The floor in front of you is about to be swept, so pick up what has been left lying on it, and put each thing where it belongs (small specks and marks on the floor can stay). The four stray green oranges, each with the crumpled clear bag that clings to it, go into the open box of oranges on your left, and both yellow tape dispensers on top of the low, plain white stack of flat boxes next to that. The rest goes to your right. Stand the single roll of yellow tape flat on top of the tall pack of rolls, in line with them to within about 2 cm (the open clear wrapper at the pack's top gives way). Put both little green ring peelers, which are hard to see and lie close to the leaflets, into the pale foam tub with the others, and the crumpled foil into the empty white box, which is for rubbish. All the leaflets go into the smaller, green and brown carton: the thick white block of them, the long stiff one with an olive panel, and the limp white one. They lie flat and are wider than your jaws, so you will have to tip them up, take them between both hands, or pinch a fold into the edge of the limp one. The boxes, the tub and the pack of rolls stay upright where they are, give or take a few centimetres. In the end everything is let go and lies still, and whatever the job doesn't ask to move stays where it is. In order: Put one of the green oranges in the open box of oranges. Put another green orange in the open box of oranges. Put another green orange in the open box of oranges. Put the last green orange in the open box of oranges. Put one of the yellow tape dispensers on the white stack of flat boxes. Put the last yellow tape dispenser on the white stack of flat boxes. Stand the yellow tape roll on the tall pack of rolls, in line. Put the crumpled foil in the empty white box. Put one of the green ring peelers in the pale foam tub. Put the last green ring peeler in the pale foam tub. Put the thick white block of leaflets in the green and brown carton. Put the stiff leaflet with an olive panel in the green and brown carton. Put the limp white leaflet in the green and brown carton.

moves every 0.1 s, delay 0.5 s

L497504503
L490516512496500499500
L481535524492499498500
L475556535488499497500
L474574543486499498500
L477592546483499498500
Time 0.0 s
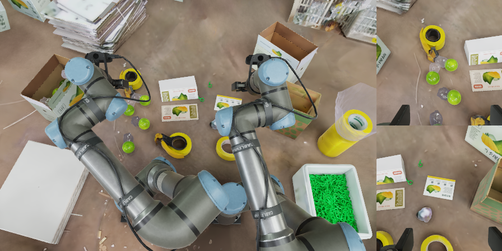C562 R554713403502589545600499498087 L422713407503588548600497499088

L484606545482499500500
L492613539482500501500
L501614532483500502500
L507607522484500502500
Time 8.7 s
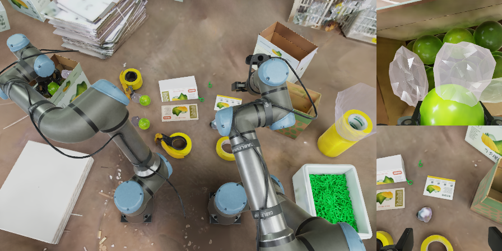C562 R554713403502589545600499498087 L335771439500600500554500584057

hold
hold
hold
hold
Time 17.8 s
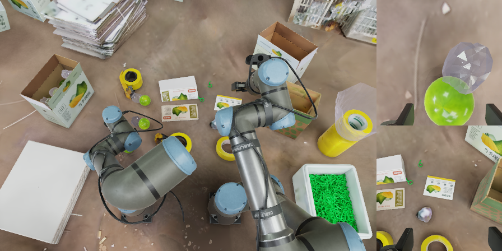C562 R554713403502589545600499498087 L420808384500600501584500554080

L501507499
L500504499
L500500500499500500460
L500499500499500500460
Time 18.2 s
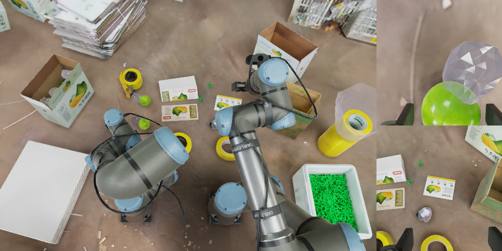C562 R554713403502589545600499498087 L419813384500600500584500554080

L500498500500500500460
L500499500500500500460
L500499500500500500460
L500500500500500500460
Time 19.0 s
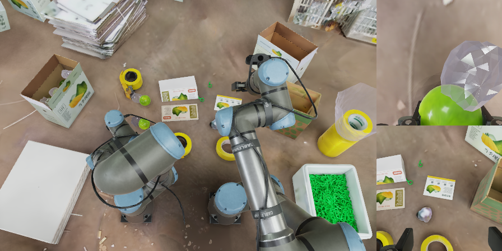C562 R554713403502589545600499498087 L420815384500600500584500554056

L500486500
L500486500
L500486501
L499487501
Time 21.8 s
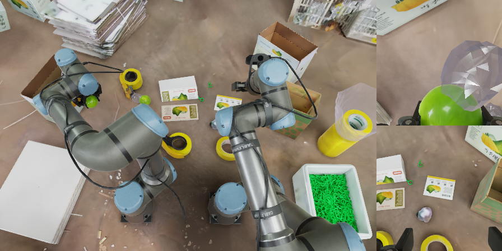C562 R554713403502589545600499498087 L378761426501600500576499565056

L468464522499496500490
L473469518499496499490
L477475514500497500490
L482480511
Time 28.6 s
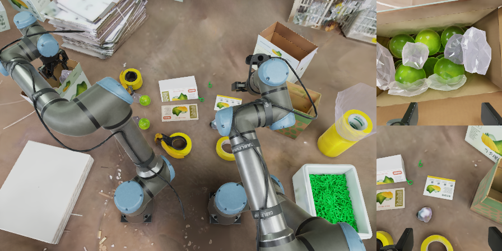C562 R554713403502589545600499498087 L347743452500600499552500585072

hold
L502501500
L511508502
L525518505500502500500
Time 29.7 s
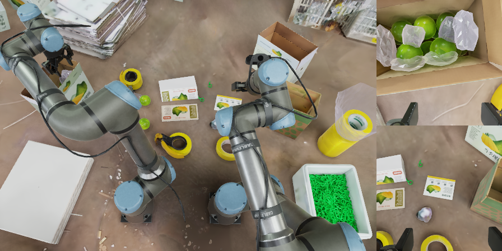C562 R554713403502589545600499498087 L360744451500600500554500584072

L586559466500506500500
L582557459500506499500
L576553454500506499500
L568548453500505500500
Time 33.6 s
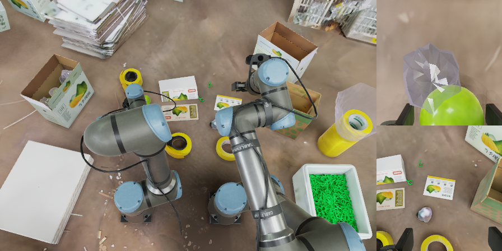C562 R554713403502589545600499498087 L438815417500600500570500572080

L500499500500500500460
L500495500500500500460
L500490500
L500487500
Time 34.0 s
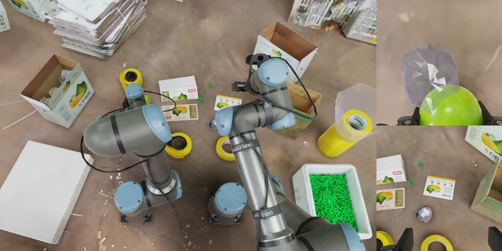C562 R554713403502589545600499498087 L438815417500600500570500572057

L500486500
L500486501
L500485501
L500486501
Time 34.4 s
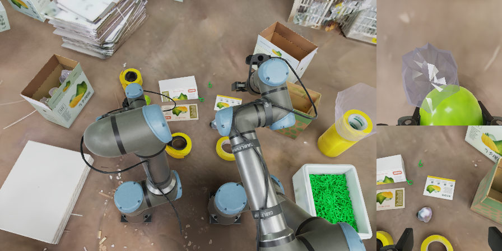C562 R554713403502589545600499498087 L438813417500600500570500572057

L500487500
L500492500
L500497500
hold
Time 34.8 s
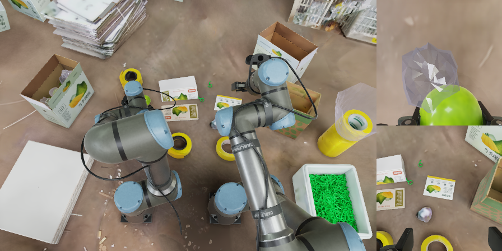C562 R554713403502589545600499498087 L438809417500600500570500572057

hold
L494496505500499500490
L477485516501496500490
L450469530501492501490
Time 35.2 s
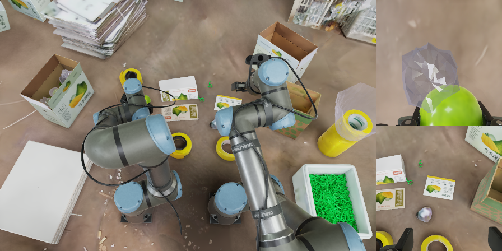C562 R554713403502589545600499498087 L438805417500600500570500572057

L422451540502489502490
L399436541502486503490
L382423533503484504490
L372414519503482504490
L416443506502488503490
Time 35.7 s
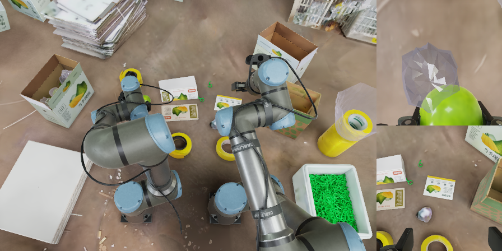C562 R554713403502589545600499498087 L430800422500600501567500575057

L417442495501488503490
L414436484501488503490
L387412473502484505490
L410425466501486504490
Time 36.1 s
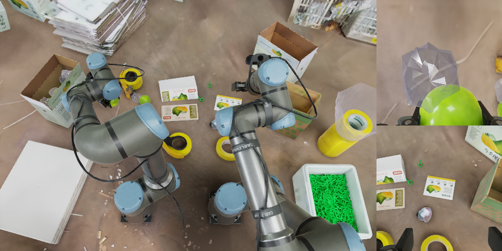C562 R554713403502589545600499498087 L390774435495600504551499586057

L433442467500489503490
L459464477500493501490
L482485489500497500490
L496497498
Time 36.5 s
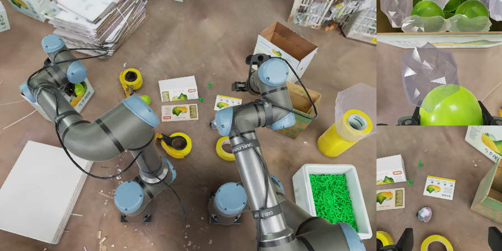C562 R554713403502589545600499498087 L357749431490599505536499593057

hold
hold
hold
L492512508
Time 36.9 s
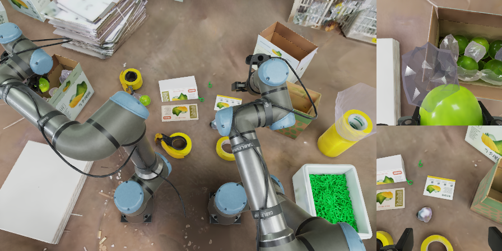C562 R554713403502589545600499498087 L339733422487599504526500597057

L474541526
L455579547
L448607557
L455610552
L471582535
L487541516
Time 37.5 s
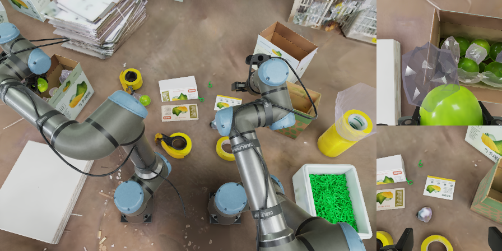C562 R554713403502589545600499498087 L336738425487599504526500597057

L497510504
hold
hold
hold
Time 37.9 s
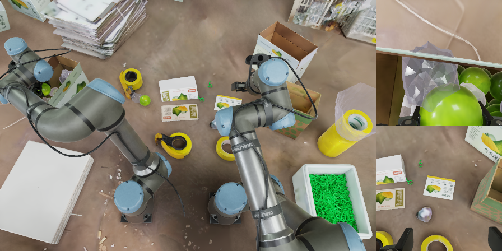C562 R554713403502589545600499498087 L320774444487599504526500597057

L500503500
L500506500
L500510500
L501511499
L501511499
L501511499
L500508500500500500516
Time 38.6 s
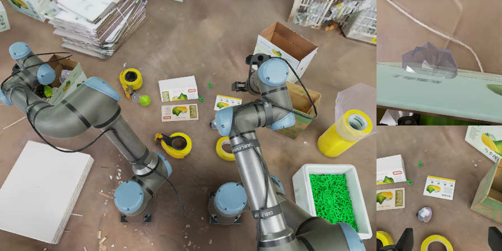C562 R554713403502589545600499498087 L319777445487599504526500597057

L500504500500500500515
L500502499500500500516
L501502499500500500509
L501502499
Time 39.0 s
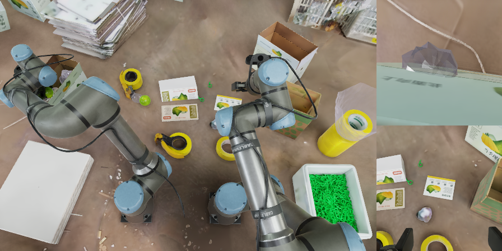C562 R554713403502589545600499498087 L319781445487599504526500597057

hold
hold
hold
hold
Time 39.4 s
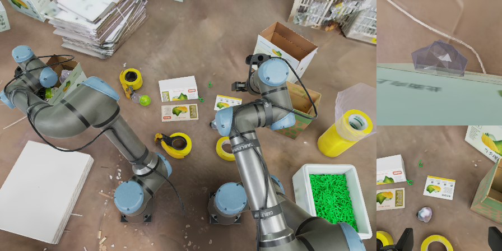C562 R554713403502589545600499498087 L319782445487599504526500597072

hold
hold
hold
hold
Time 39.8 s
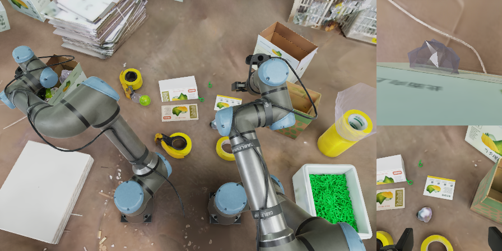C562 R554713403502589545600499498087 L319782445487599504526500597072

L500494500
L500490500
L500485500
L499485501
L499484501
L499484501
L500485500
L500486500
L500492500
L499496501
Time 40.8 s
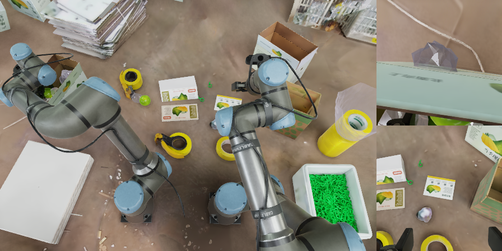C562 R554713403502589545600499498087 L319777445487599504526500597072

hold
hold
hold
hold
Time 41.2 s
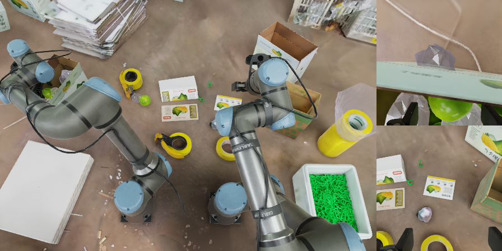C562 R554713403502589545600499498087 L319772445487599504526500597072

L520480505499503499500
L567438513499509498500
L611400513499514497500
L584425508500510498500
L559449500500507499500
L522483499
L518485500
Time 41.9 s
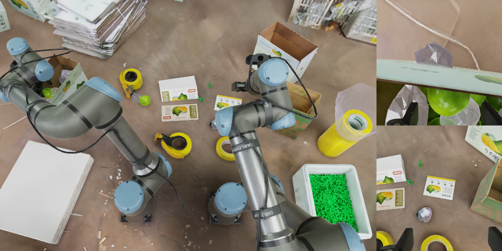C562 R554713403502589545600499498087 L327765446488599503530500595072

hold
hold
hold
hold
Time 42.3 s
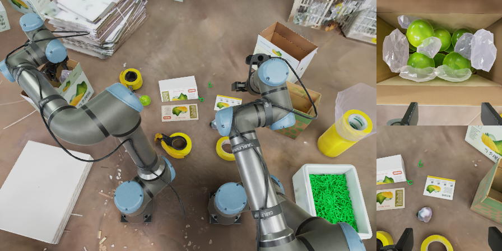C562 R554713403502589545600499498087 L354742447490599504540500591072

L510509506500501499500
L538532519500506498500
L577563533499511497500
L616589537498517496500
L584563523498511497500
L596568512498513497500
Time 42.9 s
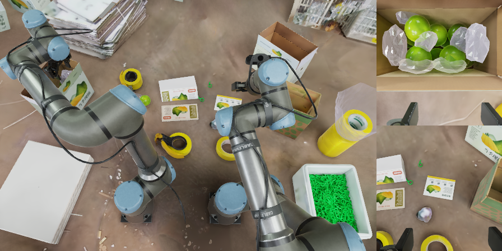C562 R554713403502589545600499498087 L354742448490599504541500591072

L609574500498514497500
L599566498498513497500
L585555488498511498500
L575548482498510498500
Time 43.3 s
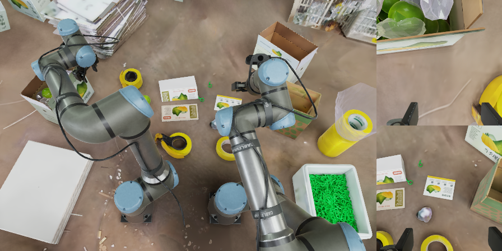C562 R554713403502589545600499498087 L387767459495600504555500583072

L577549478497511498500
L533521488499505499500
L508506497
hold
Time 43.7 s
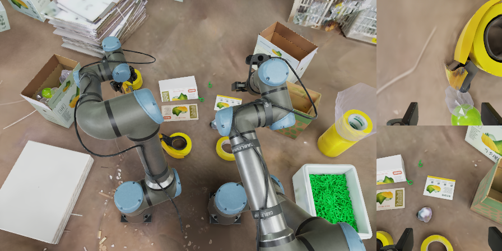C562 R554713403502589545600499498087 L417787458498600502566499576072

hold
hold
L501505501500500500508
L501510502500500500508
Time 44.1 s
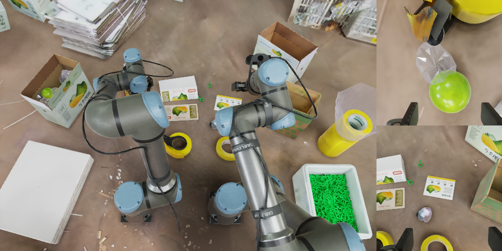C562 R554713403502589545600499498087 L436799452500600500573500569072

L501516502500500500508
L501517502
L501517501
L501516500
L501517499
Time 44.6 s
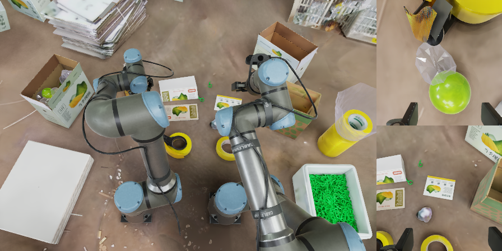C562 R554713403502589545600499498087 L436801453500600500573500569080

L501517499
L501516499
L500515499
L500514499
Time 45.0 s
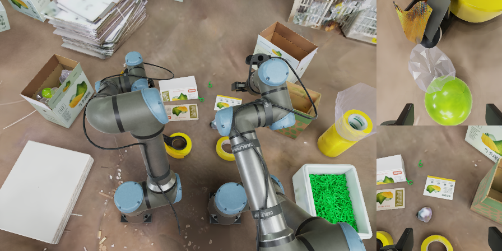C562 R554713403502589545600499498087 L436806454500600500573500569080

L500513499
L500508499
L500504500
L500500500
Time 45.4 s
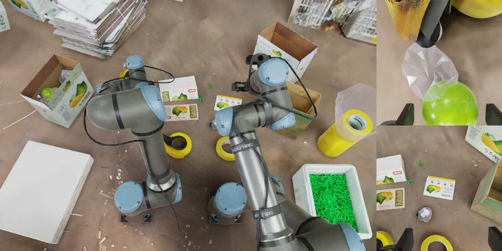C562 R554713403502589545600499498087 L436812454500600500573500569080

hold
hold
hold
hold
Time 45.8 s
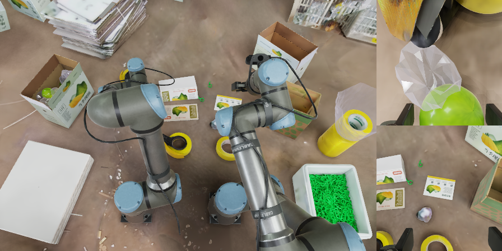C562 R554713403502589545600499498087 L436815454500600500573500569080

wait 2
L500499500500500500460
L500498500500500500460
L500498500500500500460
L500499500500500500460
L500499500500500500460
L500499500500500500460
L500495500500500500460
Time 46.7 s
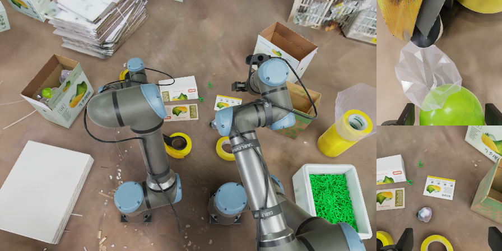C562 R554713403502589545600499498087 L436815453500600500573500569062

L500491500
L500486500
L500486500
L500486500
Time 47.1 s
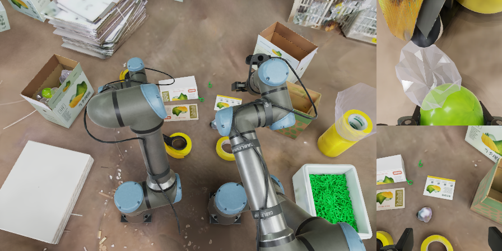C562 R554713403502589545600499498087 L436815453500600500573500569057

L500486500
L500486500
L500487500
L500493500
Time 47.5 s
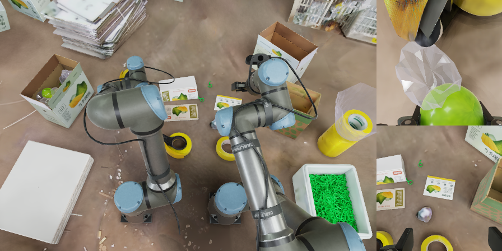C562 R554713403502589545600499498087 L436811453500600500573500569057

L500497500
hold
hold
L493494503500499500490
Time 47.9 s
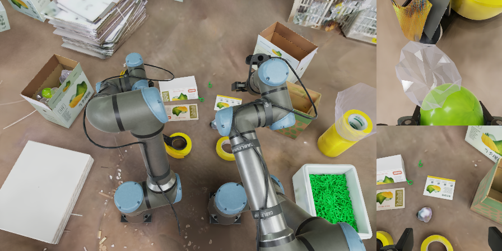C562 R554713403502589545600499498087 L436806453500600500573500569057

L474475509501496501490
L446448515501491502490
L419420515502487503490
L400398507503484503490
L391381491503483504490
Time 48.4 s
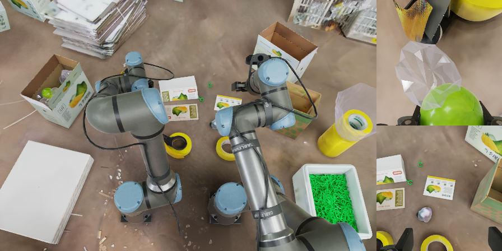C562 R554713403502589545600499498087 L436805454500600500572500569057

L429419488502489502490
L432416476501489503490
L433409462501487503490
L439417467502488503490
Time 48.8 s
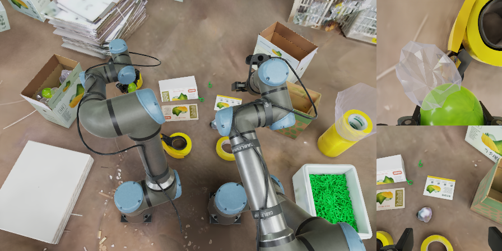C562 R554713403502589545600499498087 L411780459497600502562500578057

L453426460501489502490
L461431456501490502490
L456417446501488503490
L476449464501493502490
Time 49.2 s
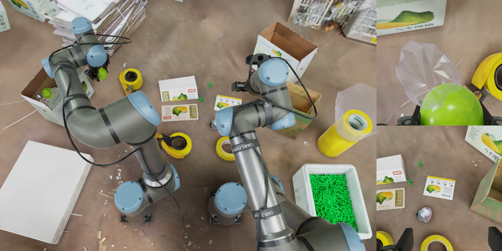C562 R554713403502589545600499498087 L382745451493600504548500588057

L490478484500497501490
L498495496
hold
hold
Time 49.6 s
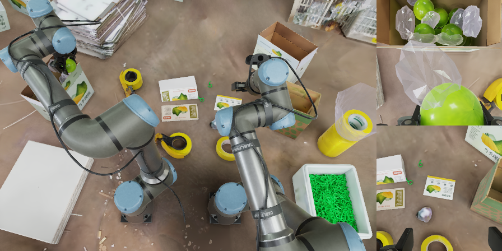C562 R554713403502589545600499498087 L366717435490599504535500594057

hold
L494507506
L477527521500499500490
L456557542500498501490
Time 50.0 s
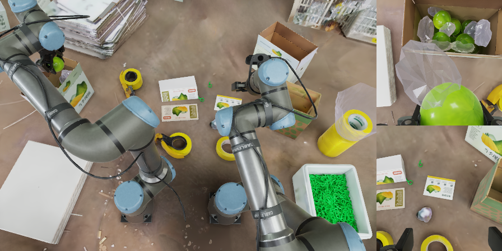C562 R554713403502589545600499498087 L363712431489599504533500594057

L439587557500497501490
L433608561500496501490
L437620557500496500490
L446617547500496500490
L460601535
L475568521
L489532508
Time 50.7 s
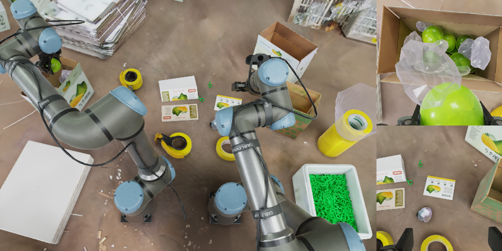C562 R554713403502589545600499498087 L344738450487599504530500595057

L496509502
L499502499
L499502499
L499502499
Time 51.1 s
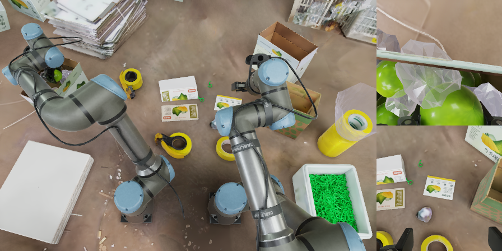C562 R554713403502589545600499498087 L329775464487599504527500596057

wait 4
L500504500
L500507500
L500510500
L500510500
L500509500
L500509500
